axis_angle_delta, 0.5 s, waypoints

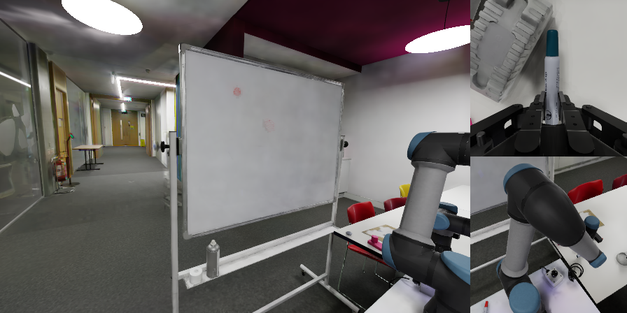R 150 -436 44, 0 0 -100, -100 5 0, 14. Camera -96 881 654, 86 -49 -13, -49 -87 3

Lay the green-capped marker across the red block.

position: 0.0 -0.1 4.6; rotation: -0.02 0.00 -1.00 3.7; gripper: 0.0
